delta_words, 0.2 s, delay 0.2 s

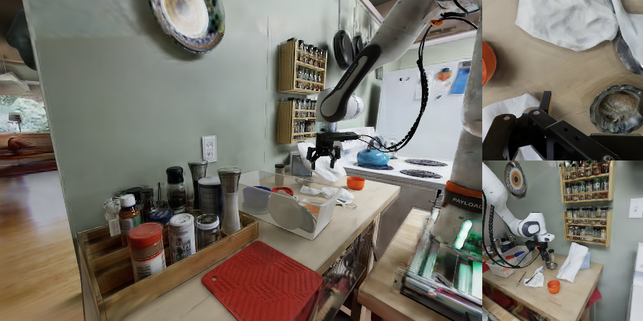R 372 225 866, 1 100 4, -99 1 -14, 88. Camera 326, 0 20 98, 100 1 0

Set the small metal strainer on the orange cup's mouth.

R left 44 down 14 away 4 tipnear 2 cw 9 open 1
